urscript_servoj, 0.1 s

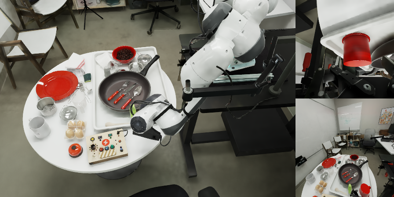R joints 67 71 -33 -97 15 118 144, 401 176 90, -29 -66 -70, 92 -40 0, 88. Camera 513 874 1072, -7 -63 -78, -99 12 -1
servoj([1.1770, 1.2444, -0.5680, -1.7008, 0.2657, 2.0578, 2.5108])
rq_move(0)

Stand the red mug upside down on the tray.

halt
